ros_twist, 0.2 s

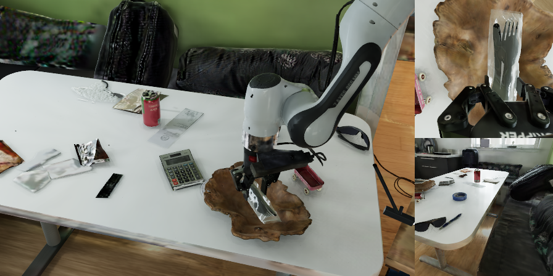R 481 377 73, -2 3 -100, 55 83 1, 50. Camera 93 1123 872, 48 -65 -59, -80 -60 1

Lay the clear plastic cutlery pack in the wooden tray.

twist: {linear: {x: -0.001, y: 0.002, z: -0.045}, angular: {x: 0.00, y: 0.00, z: 0.00}}
gripper: {position: 0.009}
